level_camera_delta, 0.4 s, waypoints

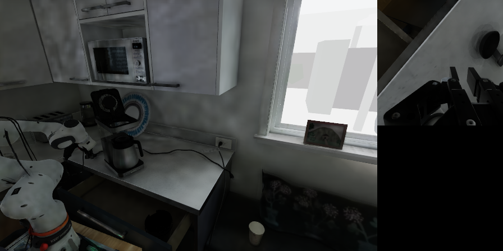R -672 637 1088, -10 87 48, -27 -48 83, 20. Camera 885, -1 37 93, 100 2 0

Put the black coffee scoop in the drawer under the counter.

R484501542508509507501
